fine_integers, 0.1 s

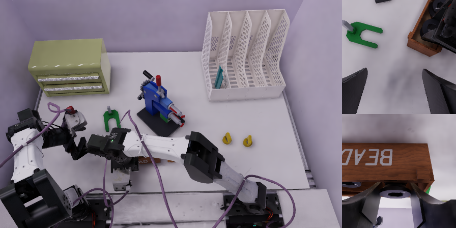R 198 150 56, 17 0 -99, -6 100 -1, 45. L 225 280 136, 42 -74 -53, -87 -49 -1, 87. Camera -165 16 952, 51 -4 -86, -4 -100 2
19829,14989,5598,-848,29674,-69,4466,22463,28008,13572,20585,-12137,11501,8651

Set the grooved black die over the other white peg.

19776,14976,4620,-795,29778,-107,1918,22463,28006,13577,20577,-12149,11516,8644
